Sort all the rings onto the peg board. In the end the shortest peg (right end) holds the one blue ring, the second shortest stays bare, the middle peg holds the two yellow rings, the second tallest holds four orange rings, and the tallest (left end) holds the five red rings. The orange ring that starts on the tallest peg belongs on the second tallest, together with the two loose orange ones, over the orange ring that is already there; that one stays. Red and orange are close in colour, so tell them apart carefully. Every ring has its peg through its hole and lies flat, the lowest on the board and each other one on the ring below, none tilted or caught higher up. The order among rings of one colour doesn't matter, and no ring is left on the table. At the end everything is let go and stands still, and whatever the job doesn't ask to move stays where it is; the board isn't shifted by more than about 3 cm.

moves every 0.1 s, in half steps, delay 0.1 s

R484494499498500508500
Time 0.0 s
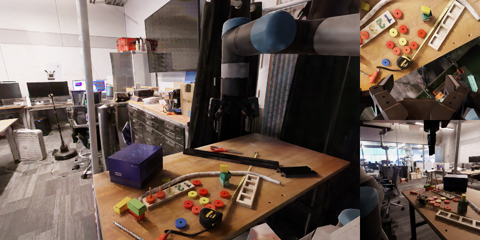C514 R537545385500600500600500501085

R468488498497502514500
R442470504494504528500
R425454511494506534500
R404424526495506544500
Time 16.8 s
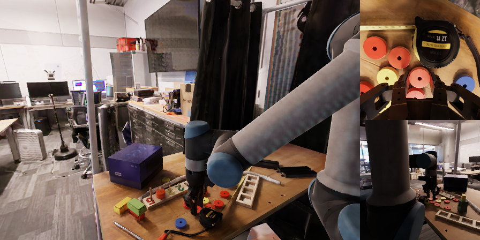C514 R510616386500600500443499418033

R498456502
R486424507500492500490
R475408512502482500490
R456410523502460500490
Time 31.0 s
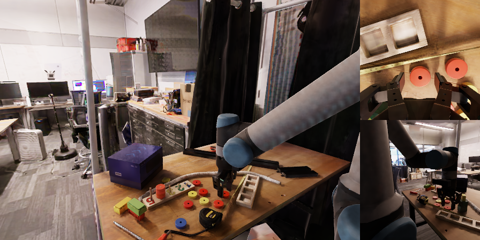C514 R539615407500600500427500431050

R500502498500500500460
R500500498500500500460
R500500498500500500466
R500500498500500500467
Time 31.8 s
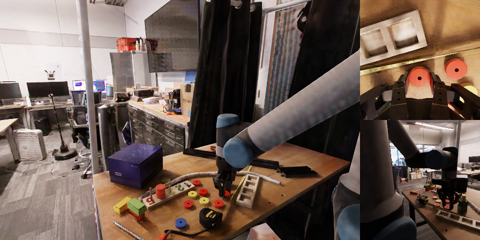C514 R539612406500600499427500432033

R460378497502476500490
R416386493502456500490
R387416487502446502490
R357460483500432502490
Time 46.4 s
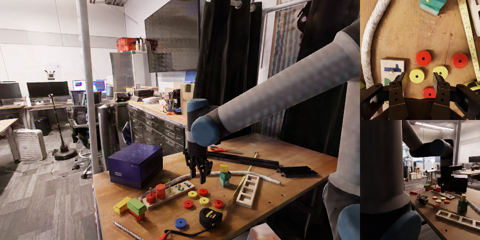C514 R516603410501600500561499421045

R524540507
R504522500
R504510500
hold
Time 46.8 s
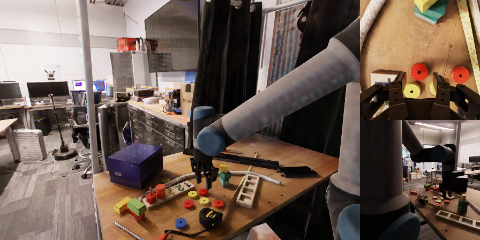C514 R518608411501600500561499421045

hold
R500512500
R500528500
R500540500
R500540500
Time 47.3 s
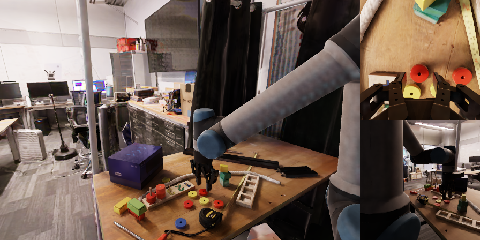C514 R518611411500600500561500421045

R500528500
R500516500
R500502500500498500460
R500498500500498500460
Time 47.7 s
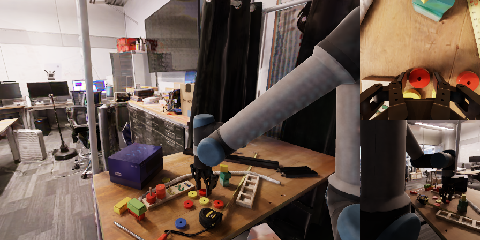C514 R518616411500600500562500421044

R500498500500498500460
R500498500500500500467
R500498500500500502467
R500498500500500502467
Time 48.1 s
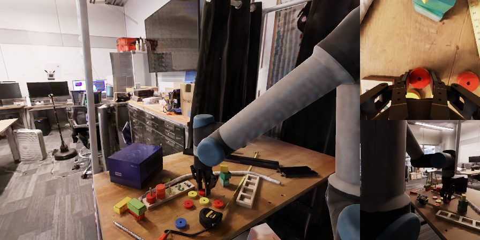C514 R518616411501600500562500422033

R498474500
R498452500
R482410497
R468386494
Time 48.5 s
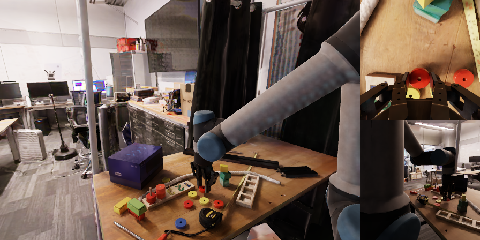C514 R518611411500600499562499422033

R429388484502504500490
R401410476
R372452468500506500490
R366478466
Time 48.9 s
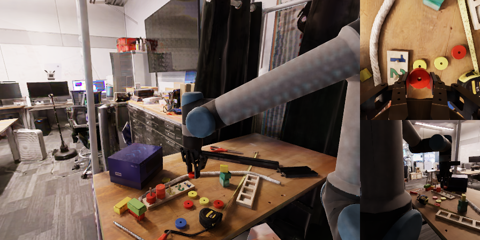C514 R502592407501600500561500421033

R362498463500506502490
R362500463
R378502468500506500490
R391506473
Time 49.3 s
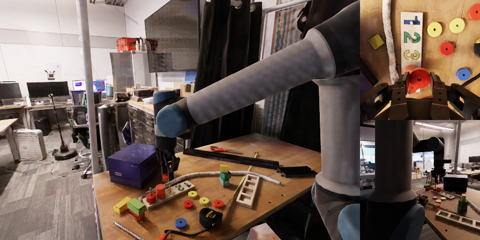C514 R478592400500600500558500419033

R429512482500504500490
R453518489
R480520495
R490520499
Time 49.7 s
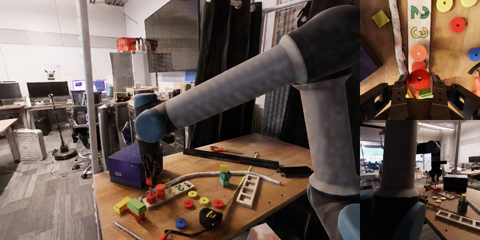C514 R468594398500600500557500418033

R498518500
R498518500
R498512500
R500508500
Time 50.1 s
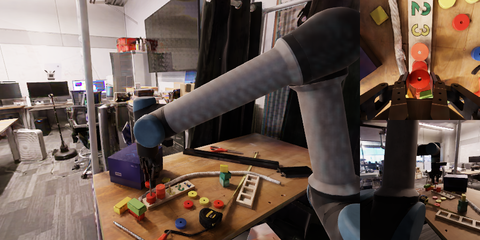C514 R468597398500600500557500418033

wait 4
R500506500
R502512500
R502514500
R502514500
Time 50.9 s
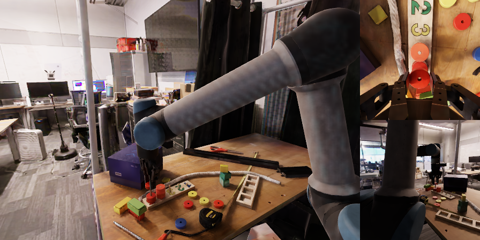C514 R468599398500600500557500418033

R500510500
R500508500
R500508500
R500508500
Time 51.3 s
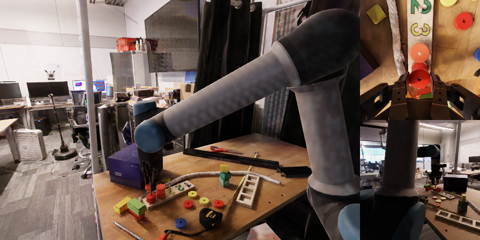C514 R468600398500600500557500418033

R502506500
hold
hold
hold
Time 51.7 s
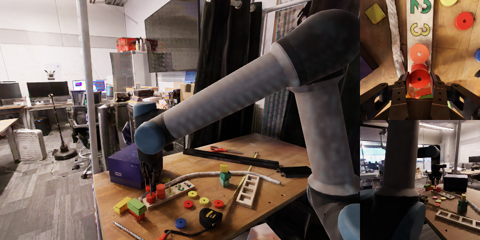C514 R468601398500600500557500418033

hold
R500512502
R500524502
R500532500
R500532500
R500524500
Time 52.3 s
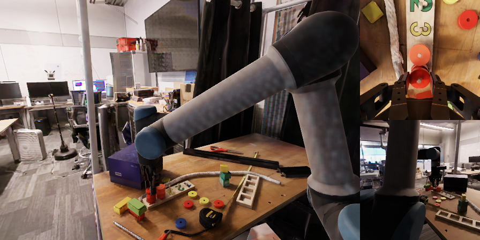C514 R468605398500600500557500418033

R500518500
R500510500500502500517
R500506500500502500517
R500502500500502500517
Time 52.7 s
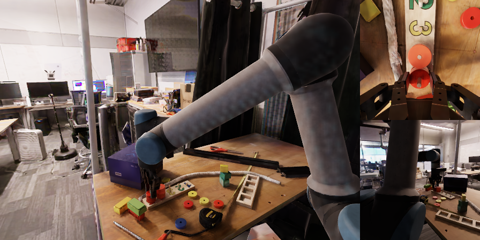C514 R468607398500600500556500417039

R502502500500500498511
hold
hold
hold
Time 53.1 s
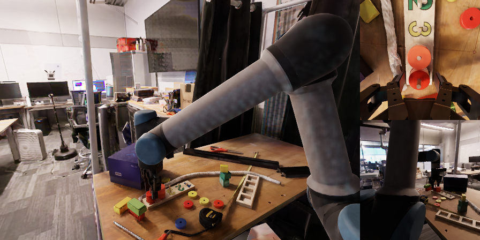C514 R468608398501600500556500417050

hold
R500476500500506500500
R500454500500512500500
R540448497500528502500
R578460495500538502500
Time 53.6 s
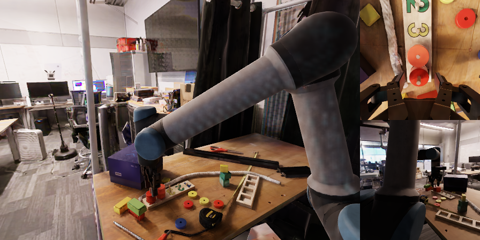C514 R470602398501600500550500414050

R625476492500550502500
R641486491500552500500
R653494490500556500500
R653494490500558502500
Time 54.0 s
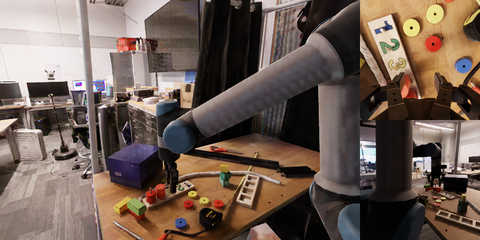C514 R491600396501600500524499403050

R653496492500558502500
R653498492500556502500
R631516492500548500500
R613532491502544500500
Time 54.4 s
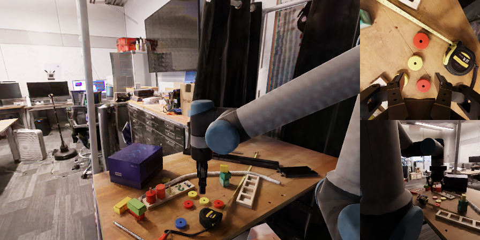C514 R521601394500600500485500401050

R566544494500530500500
R536542498500518502500
R508526501
R504512500
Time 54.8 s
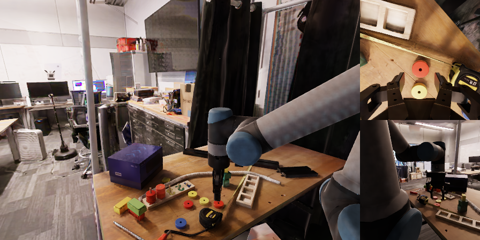C514 R530607394500600500472500404050

R500500500
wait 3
R502512498
R502526496
R502538496
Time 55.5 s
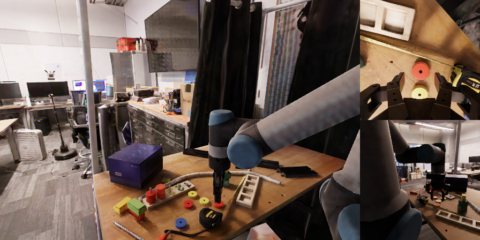C514 R530610394500600500472500404050

R500538496
R500530498
R500520498
R500508500500500498460
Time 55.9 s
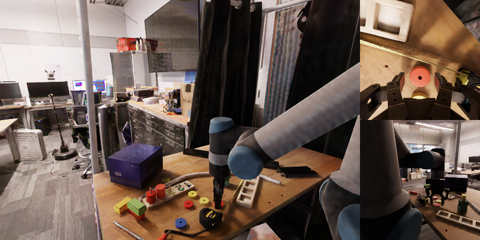C514 R530615393500600500471500404050

R500502498500500498460
R500498498500500500460
R500498500500500500466
R500500500500500500467
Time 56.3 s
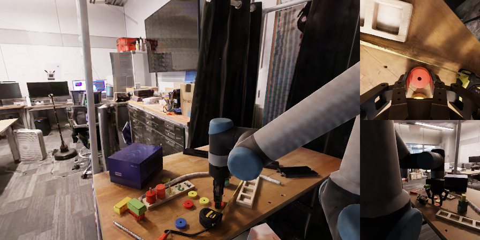C514 R530616393500600500471500404033

R500500500500500500467
R500500500500500500467
hold
R500478500
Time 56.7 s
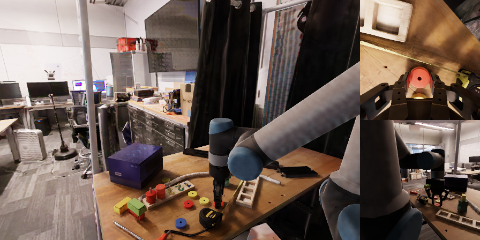C514 R530616393500600500471500404033

R498456500
R484414503500494500490
R470388504500488500490
R432388506502474502490
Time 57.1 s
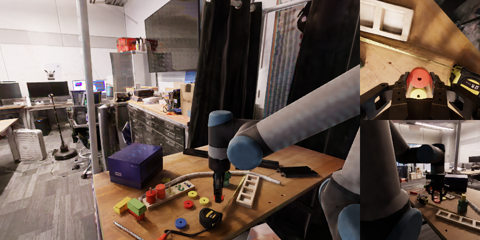C514 R528603393501600499474500403033

R405408506502466502490
R377450508500456502490
R367476510500454500490
R361498509500452500490
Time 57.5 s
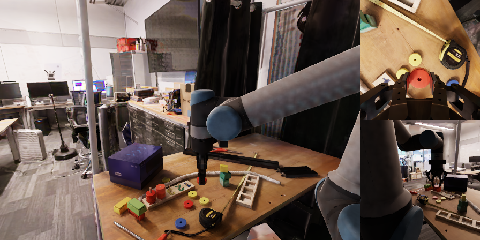C514 R509592395500600500498500400033

R359498509500450500490
R361498511500450500490
R361500511500450500490
R379504508500452500490
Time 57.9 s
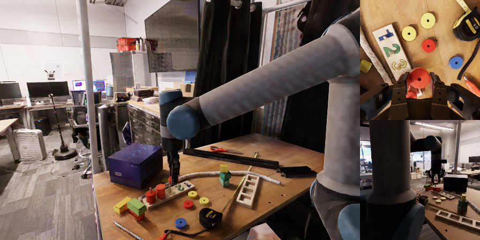C514 R483591397500600500529500404033

R395506507500454500490
R430512504500460500490
R454516503500464500490
R482522501500478500490
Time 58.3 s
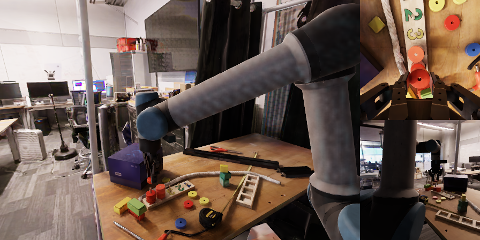C514 R469593398500600500553500415033

R490522499500490500490
R496520498
R498518498
R500512500
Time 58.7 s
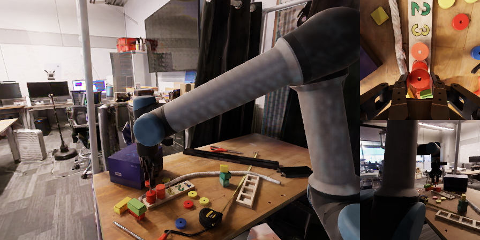C514 R468596398500600500557500418033

R500508500
hold
hold
hold
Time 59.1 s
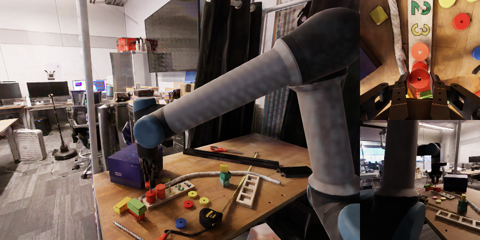C514 R468597398500600500557500418033

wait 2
R502506500
R504510500
R504512500
R502512500
R500510500
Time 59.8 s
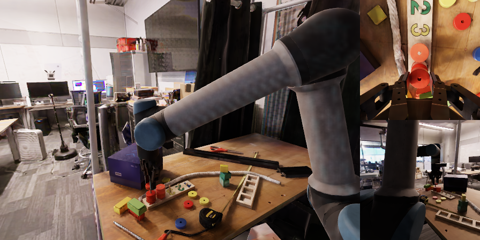C514 R468599398500600500557500418033

R500508500
R502506500
R502506500
R502504500
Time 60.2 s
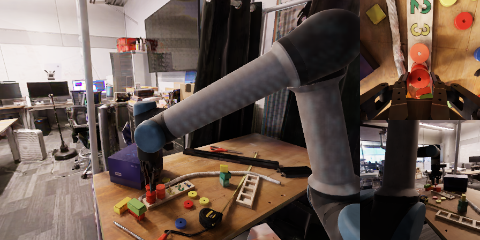C514 R468600398500600500557500418033

hold
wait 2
R500514500
R500526500
R500528500
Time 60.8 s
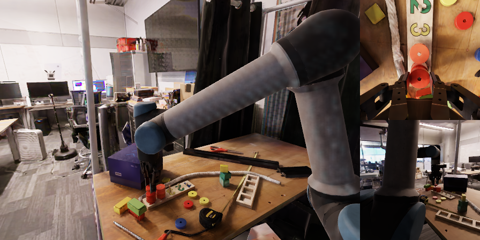C514 R468602398500600500557500418033

R500518500
R500508500500500500517
R500504500500500500517
R500502500500500500517
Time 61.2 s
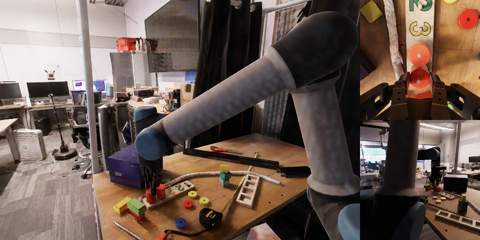C514 R468605398500600500557500418038

R500502500500500500511
hold
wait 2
R502480500
R502460500
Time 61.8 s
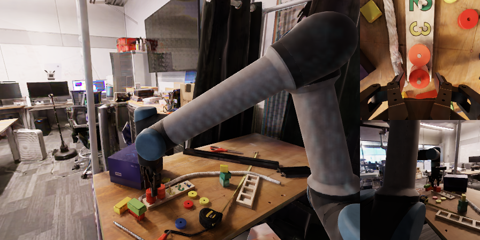C514 R468605398500600500557500418049

R542462495500502500500
R579478491
R625492486
R637494485
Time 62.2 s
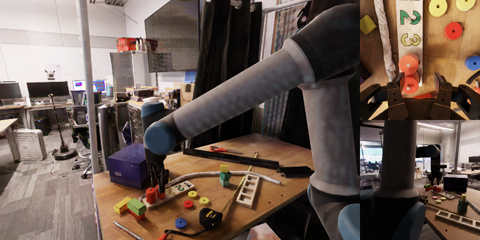C514 R480601396501600500556499417049

R631510484
R611526487502502502500
R566538494
R534538498
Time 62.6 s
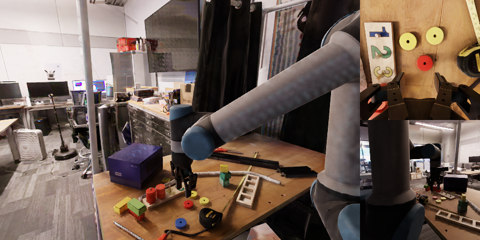C514 R502605393500600500555500417049

R506522500
R502508500
hold
hold
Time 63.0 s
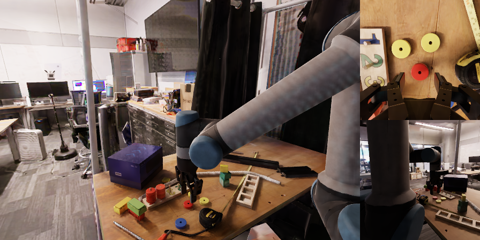C514 R502608393500600500555500417049

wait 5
R500512500
R500526500
R500538498
R500538498
R502530498
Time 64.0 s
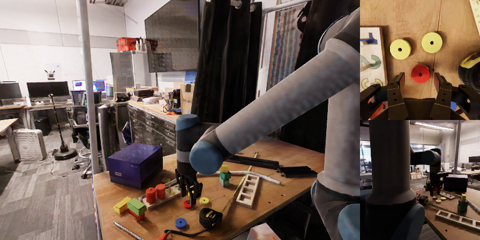C514 R502613393499600500555501417049

R502522498
R502512498498500498460
R502506498498500498460
R502502498498500498460
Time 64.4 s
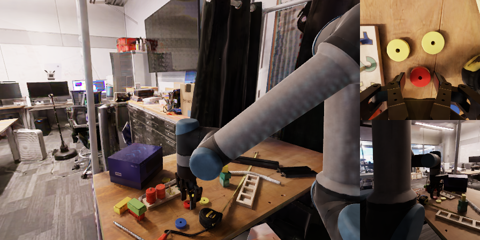C514 R502615393500600500555500417034

R502502498500500500466
R502502498500500500467
R502502500500500500467
R502502500500500498467
